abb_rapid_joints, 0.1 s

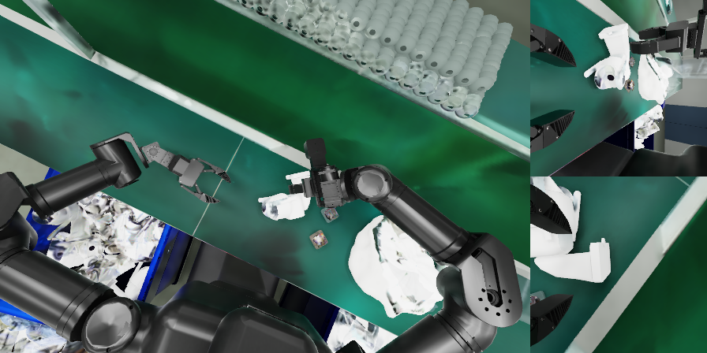R joints 72 -148 -68 -98 -158 53 -54, 409 -80 93, 7 4 -100, 51 -86 0, 81. L joints 116 99 86 -109 48 -19 -57, 303 166 93, -15 -90 -41, -99 17 -1, 62. Camera 277 92 880, 15 -5 -99, 33 -94 9
T_ROB_R: MoveAbsJ [72.0,-147.8,-67.9,-98.2,-158.3,52.6,-54.0], vmax, fine, tool0;
T_ROB_R: g_MoveTo 81.3;
T_ROB_L: MoveAbsJ [115.9,98.9,86.2,-109.0,48.3,-18.7,-56.7], vmax, fine, tool0;
T_ROB_L: g_MoveTo 61.6;

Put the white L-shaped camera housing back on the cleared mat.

T_ROB_R: MoveAbsJ [66.2,-146.3,-68.4,-99.8,-165.2,54.8,-57.6], vmax, fine, tool0;
T_ROB_R: g_MoveTo 91.5;
T_ROB_L: g_MoveTo 60.4;
